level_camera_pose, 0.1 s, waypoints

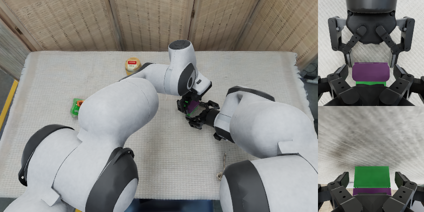R 151 845 336, -57 62 54, -69 0 -72, 85. L 142 807 345, 25 94 -24, -69 -1 -73, 85. Camera 866, -1 92 39, 100 1 0
R538711334443562554431500428085 L536702336525594476431499427085

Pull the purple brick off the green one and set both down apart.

R538710334443562554431500427085 L535701337525594477432499426085
